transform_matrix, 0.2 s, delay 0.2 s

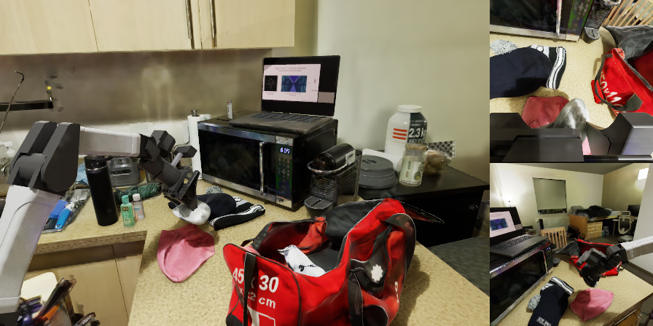R 495 187 141, 64 -19 -74, 0 -97 25, 56. Camera 115 -529 561, 61 72 -34, 75 -65 -4
matrix: 0.766 -0.003 0.643 0.495 0.156 -0.969 -0.191 0.187 0.623 0.247 -0.742 0.141; gripper: 0.056

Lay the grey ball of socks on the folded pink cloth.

matrix: 0.736 -0.009 0.677 0.497 0.171 -0.965 -0.198 0.239 0.656 0.261 -0.708 0.138; gripper: 0.016
